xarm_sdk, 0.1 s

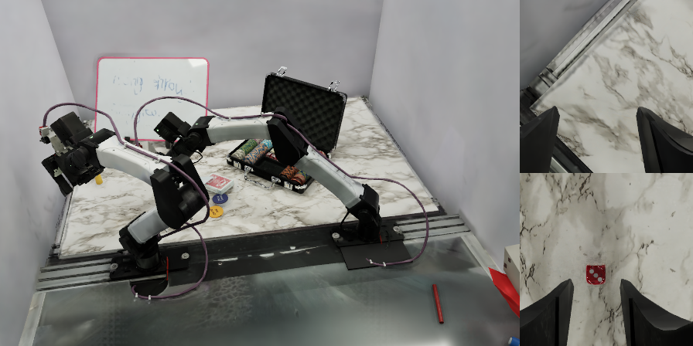R 238 263 60, -2 69 -72, 100 4 2, 37. L 167 478 169, 52 54 -66, 72 -70 -1, 61. Camera -797 143 928, 77 -13 -63, -17 -99 0
right.set_servo_cartesian([237.9, 263.4, 59.8, 178.5, -43.6, 93.5])
right.set_gripper_position(362)
left.set_servo_cartesian([167.0, 478.4, 168.9, -179.4, -48.6, 45.2])
left.set_gripper_position(607)

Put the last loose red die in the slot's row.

right.set_servo_cartesian([236.6, 266.7, 37.0, 180.3, -43.2, 91.8])
right.set_gripper_position(375)
left.set_servo_cartesian([167.1, 478.4, 168.9, -179.4, -48.6, 45.1])
left.set_gripper_position(614)
